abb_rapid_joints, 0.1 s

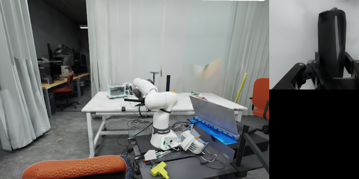R joints -75 74 -39 -48 20 120 -111, 808 -108 72, 7 -34 -94, -97 -26 2, 46. Camera -811 379 665, 95 -22 -22, -22 -98 0
MoveAbsJ [-74.5,74.4,-38.9,-48.2,20.5,119.9,-111.0], vmax, fine, tool0;
g_MoveTo 46.4;

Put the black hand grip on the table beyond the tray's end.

MoveAbsJ [-76.1,77.2,-39.1,-44.8,21.8,120.4,-110.5], vmax, fine, tool0;
g_MoveTo 5.5;
